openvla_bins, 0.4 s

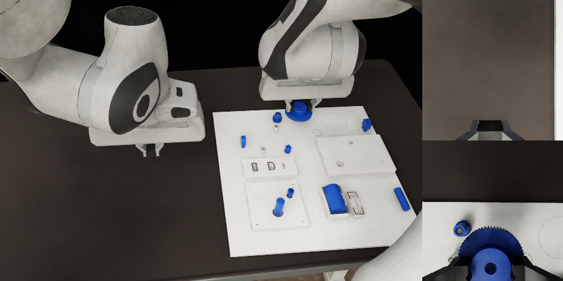R 205 -78 938, -4 69 72, 99 -5 10, 33. L -112 18 762, -2 67 74, 100 -5 7, 0. Camera 708, 2 -67 -74

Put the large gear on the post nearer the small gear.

103 134 125 128 128 128 0 128 128 128 128 128 128 0
